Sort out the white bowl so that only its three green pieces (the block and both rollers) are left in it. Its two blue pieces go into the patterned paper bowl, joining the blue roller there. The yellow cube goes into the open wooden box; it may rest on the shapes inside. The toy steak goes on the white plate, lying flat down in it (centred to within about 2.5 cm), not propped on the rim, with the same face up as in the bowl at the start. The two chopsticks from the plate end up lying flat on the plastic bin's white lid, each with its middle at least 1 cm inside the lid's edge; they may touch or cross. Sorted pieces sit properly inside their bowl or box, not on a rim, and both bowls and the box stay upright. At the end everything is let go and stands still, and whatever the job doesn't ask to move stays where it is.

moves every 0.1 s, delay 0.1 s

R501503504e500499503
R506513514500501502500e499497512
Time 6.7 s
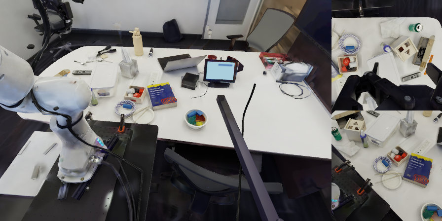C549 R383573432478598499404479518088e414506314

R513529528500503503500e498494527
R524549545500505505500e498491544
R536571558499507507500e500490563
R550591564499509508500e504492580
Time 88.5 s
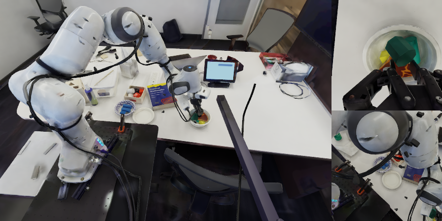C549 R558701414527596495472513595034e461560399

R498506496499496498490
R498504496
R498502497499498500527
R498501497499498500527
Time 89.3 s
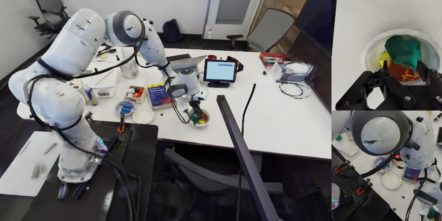C549 R557703414530595494470515594059e461563400

R498500498
R498500498
R498500498
R498500498
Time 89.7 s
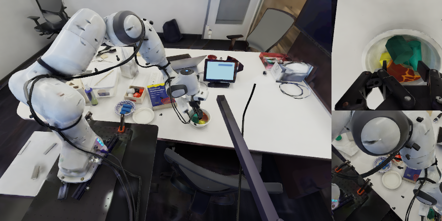C549 R557703414530595495469515594060e461563400

hold
hold
hold
R500496501
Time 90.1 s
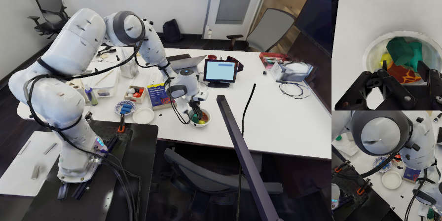C549 R557703413530595495469515594060e461563399

R500494501
R500488501500501501500
R500483501500502502500
R501478502502507509523
R501475503503512515523
R503477504503514516521
R507480506502513514513
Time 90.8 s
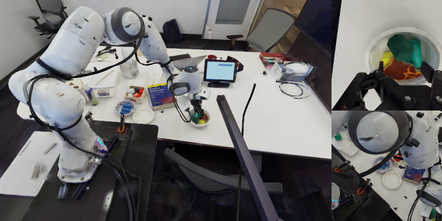C549 R558700413523597495473511596076e461560398

R507487506501511512500
R507492505500511512500
R506495503499510511500
R506497501498507507500
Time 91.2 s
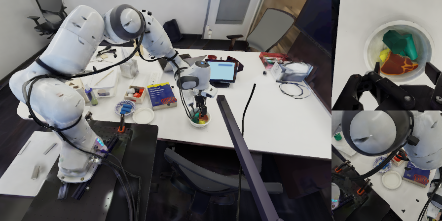C549 R559695415511599497481505598084e463558396

R505499500497505504500
R503502499496503503500
R501503499496502502500
R502503498496502502500
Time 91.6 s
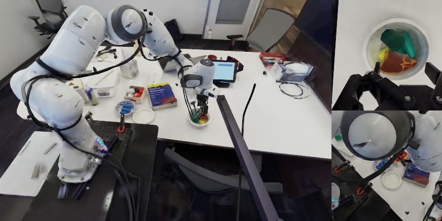C549 R560694416507600498484503599084e464558395

R502503498496502502500
R503502498497502501500
R503501499498502500500
hold
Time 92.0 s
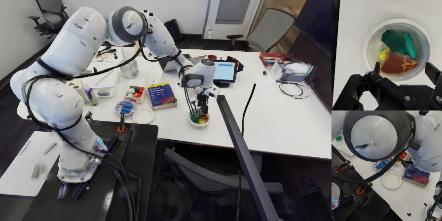C549 R560694416506600495485505599084e465560395

hold
hold
hold
R498499500
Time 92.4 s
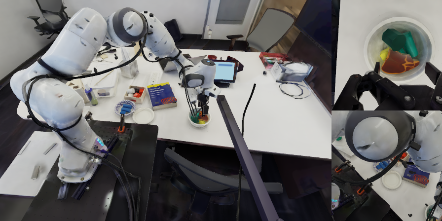C549 R561695415506600495486506599084e465561396

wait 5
R498500498500499501500
R497501498
R491505496501494502500
R486509493502489503500
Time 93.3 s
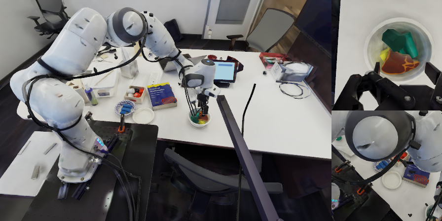C549 R561695415506600494486506599084e465561396

R481516492504484505500
R479521493506481505500
R485521496507484504500
R491519499507487502500
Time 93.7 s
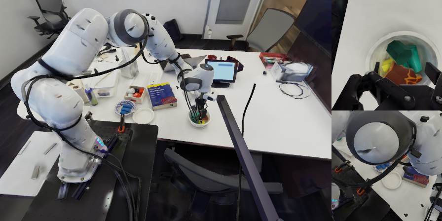C549 R555701412501600494473506596084e466561395

R497513502506491500500
R501511505505494499500
R499507505504497498500
R497505504504498498500
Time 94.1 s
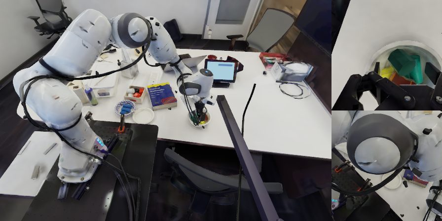C549 R553705410498600497465502594084e468562393

R494504502504498498500
R493502500503498498500
R491500499503498498500
R490499499503499498500
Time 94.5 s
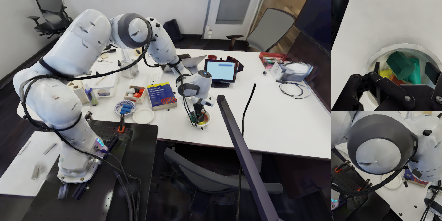C549 R551707410498600497465502593084e468562393

R489497500503499498500
R488497501503499499500
R490496502503498499500
R493496503504498499500
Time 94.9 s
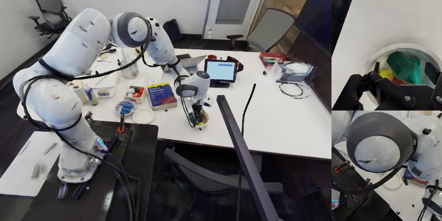C549 R549707409499600497465503594084e468561393

R497493504504498499500
R499491505504499499500
R504486507503499499500
R507481508503499499500
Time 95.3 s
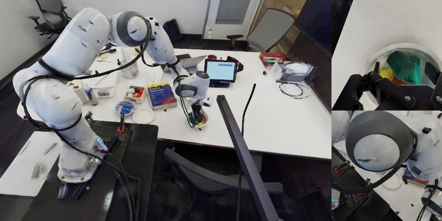C549 R549707409499600497464502593084e467560393

R513475510501506497500
R517469512500513496500
R519468514498518495500
R519468516498520494500
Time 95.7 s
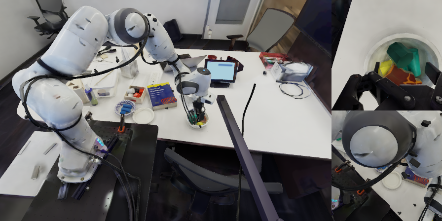C549 R553701410502600497471504596084e466559394

R513478513498514496500
R507487508499508498500
R504495504500504500500
R503498501
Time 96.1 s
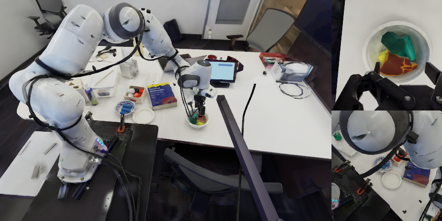C549 R556695414506600494485507599084e462558396

R503499500
R503499501
R503499502
R503499502
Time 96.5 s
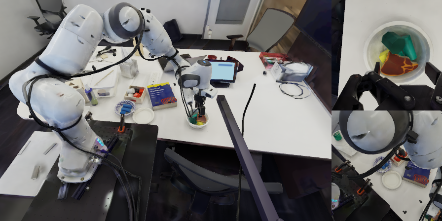C549 R556695413506600494486507599084e462558396

R502500502
hold
R500501502
R499502502
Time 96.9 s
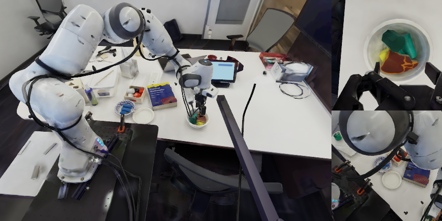C549 R557694413505600494486506599084e462558396

R499501501
hold
hold
hold
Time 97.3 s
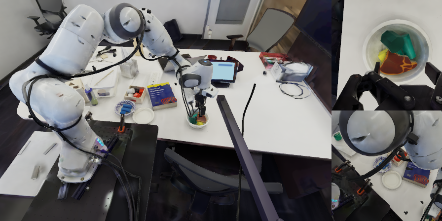C549 R557694414505600495486506599084e463558396

R500501499500500500491
R500502499500500500491
R500509498500499500493
R500514497
R500516496501498500500
